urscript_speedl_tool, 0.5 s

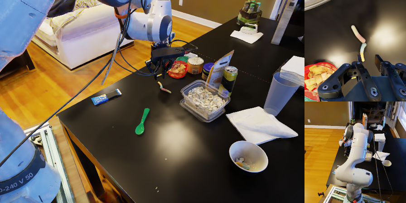R 28 560 811, 0 100 -1, -96 0 -27, 35. Camera 623, -1 67 75, 100 1 0

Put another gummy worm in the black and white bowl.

speedl(in_tool([0.001, 0.001, 0.000, 0.00, 0.00, 0.00]), a=5)
rq_move(153)
